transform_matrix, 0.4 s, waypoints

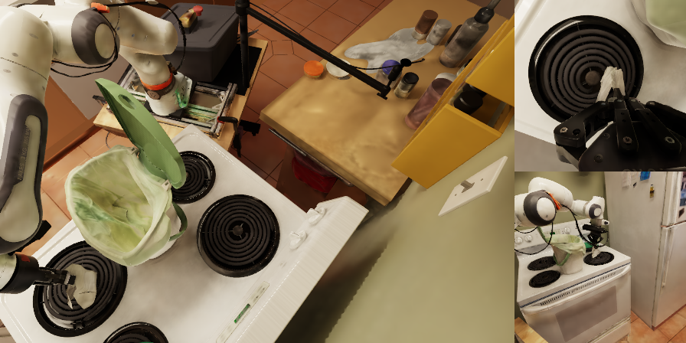R 115 -721 100, 20 7 -98, 95 21 21, 3. Camera 572 -672 826, -11 44 -89, 97 26 1
matrix: -0.219 0.954 0.203 0.115 0.975 0.209 0.069 -0.721 0.024 0.213 -0.977 0.100; gripper: 0.003

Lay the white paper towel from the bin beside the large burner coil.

matrix: -0.226 0.958 0.175 0.108 0.974 0.222 0.044 -0.723 0.003 0.180 -0.984 0.101; gripper: 0.000
